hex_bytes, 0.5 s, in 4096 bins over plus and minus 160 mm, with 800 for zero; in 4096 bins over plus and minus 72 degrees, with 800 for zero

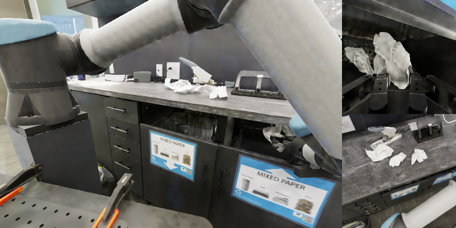R 437 263 497, 9 26 96, -99 13 5, 27. Camera 150, 1 32 95, 100 -2 0

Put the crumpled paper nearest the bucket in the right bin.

8017FA80E7FB7F5812FFD
